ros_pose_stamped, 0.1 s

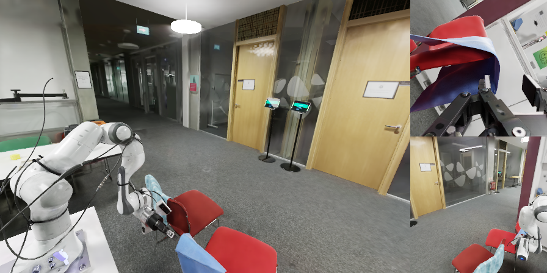R 414 -222 765, 21 -98 -5, -46 -14 88, 44. Camera 97 -784 1495, 64 71 -30, 75 -66 3
pose: {position: {x: 0.4135, y: -0.2219, z: 0.7652}, orientation: {x: 0.717, y: -0.103, z: 0.239, w: 0.647}}
gripper: {position: 0.0443}

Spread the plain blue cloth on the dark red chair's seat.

pose: {position: {x: 0.4169, y: -0.2562, z: 0.7583}, orientation: {x: 0.714, y: -0.128, z: 0.256, w: 0.639}}
gripper: {position: 0.0444}
